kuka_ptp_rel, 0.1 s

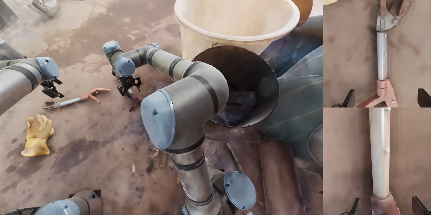R joints 114 -48 73 -99 -97 -6, 565 56 26, -21 -21 -95, 51 -86 8, 75. L joints 94 -75 103 -121 -102 -101, 559 421 125, 6 -21 -98, 97 25 0, 88. Camera 77 0 752, 45 -12 -88, -15 -99 6

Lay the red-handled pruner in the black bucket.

R: GRIP(75.1)
L: GRIP(87.3)
